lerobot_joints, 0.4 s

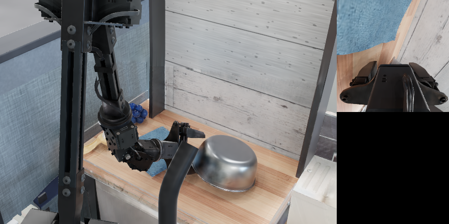R joints 24 21 55 -132 55 55, 314 34 40, 86 -31 -42, 50 28 82, 50. Camera -194 -283 522, 67 50 -55, 60 -80 0
{"j1.pos": 24.2, "j2.pos": 20.7, "j3.pos": 55.4, "j4.pos": -131.7, "j5.pos": 55.4, "j6.pos": 55.2, "grip.pos": 99}

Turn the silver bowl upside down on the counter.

{"j1.pos": 30.4, "j2.pos": 19.4, "j3.pos": 59.0, "j4.pos": -126.8, "j5.pos": 58.2, "j6.pos": 57.1, "grip.pos": 99}
